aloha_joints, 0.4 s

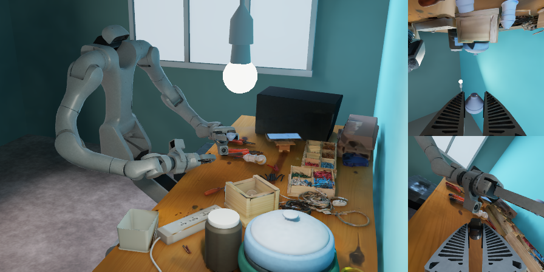R joints -95 -34 -10 -98 -3 31 49, 434 2 96, 34 91 -23, 80 -15 58, 29. L joints 81 40 37 -86 135 35 34, 527 1 207, 53 -81 25, 83 55 1, 41. Camera 1074 -1590 828, -36 87 -34, 92 39 0
[1.408, 0.691, 0.638, -1.503, 2.359, 0.614, 0.601, 0.34, -1.661, -0.593, -0.172, -1.711, -0.051, 0.544, 0.852, 0.24]

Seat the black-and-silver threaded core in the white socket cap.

[1.370, 0.703, 0.646, -1.460, 2.286, 0.601, 0.731, 0.22, -1.796, -0.505, 0.109, -1.804, -0.746, 1.055, 0.341, 0.16]
